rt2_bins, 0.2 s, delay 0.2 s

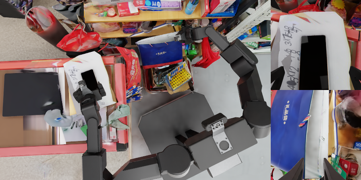R 568 -179 405, 36 38 -85, 93 -17 32, 29. L 482 421 625, 68 -12 -72, -13 -99 4, 99. Camera 289 255 1654, 7 -4 -100, -43 -90 0

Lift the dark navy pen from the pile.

0 121 129 130 126 128 127 192 128 128 128 128 128 128 0
